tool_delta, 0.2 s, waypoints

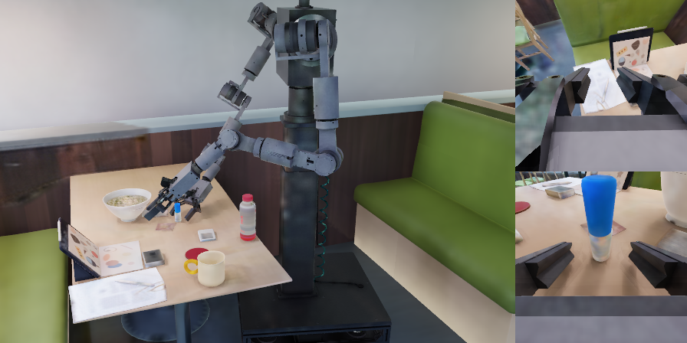R -344 916 1928, -49 51 -71, -82 -1 57, 74. L -339 649 1404, -73 68 -5, -8 -2 100, 39. Base. Camera 934, 0 34 94, 100 0 0

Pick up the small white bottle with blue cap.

R500499500500500500500 L501500499500500500502 B500500500
